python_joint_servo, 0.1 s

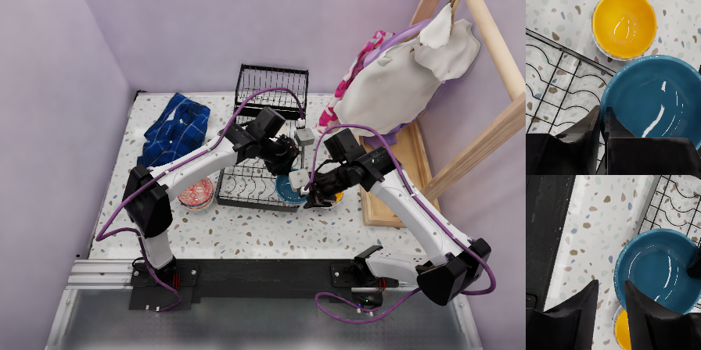R joints 31 67 68 -68 -41 -68, 154 -104 213, -10 72 -69, 96 25 13, 30. L joints -47 103 92 -38 22 12, 269 -71 184, 13 -69 -71, -94 -32 15, 7. Camera -178 4 944, 49 0 -87, 0 -100 0
right.servo_j([0.542, 1.164, 1.189, -1.190, -0.721, -1.181])
right.gripper.move(0.030)
left.servo_j([-0.828, 1.800, 1.607, -0.672, 0.385, 0.212])
left.gripper.move(0.007)

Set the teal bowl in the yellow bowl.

right.servo_j([0.547, 1.181, 1.108, -1.097, -0.710, -1.174])
right.gripper.move(0.031)
left.servo_j([-0.828, 1.800, 1.607, -0.672, 0.382, 0.212])
left.gripper.move(0.000)
